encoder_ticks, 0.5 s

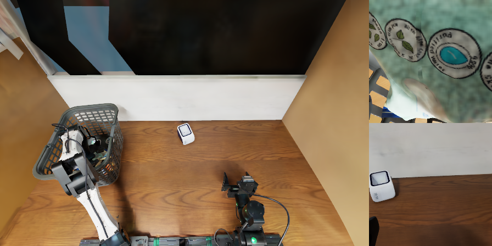R joints -1 0 1 -4 -1 1, 243 -251 194, 100 -1 -6, -1 -100 -1, 98. L joints 31 134 121 -79 -16 67, 354 526 105, -17 23 -96, -59 -80 -8, 97. Camera -40 -1 871, 67 -2 -74, -2 -100 1
2033,2049,2055,2005,2040,2060,98,2406,3573,3421,1154,1868,2815,97

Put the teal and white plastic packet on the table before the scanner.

2033,2049,2055,2005,2040,2060,98,2422,3575,3404,1169,1884,2830,89
